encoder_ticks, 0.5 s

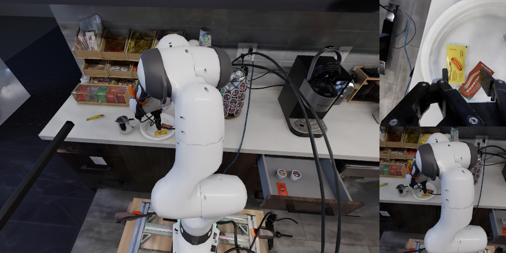R joints 11 21 17 -127 -12 147 107, 489 262 68, 1 0 -100, 95 32 1, 49. Camera -204 2 852, 67 8 -74, 12 -99 0
2168,2286,2239,606,1906,3725,3269,49

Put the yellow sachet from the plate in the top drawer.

2167,2280,2240,599,1908,3722,3268,49
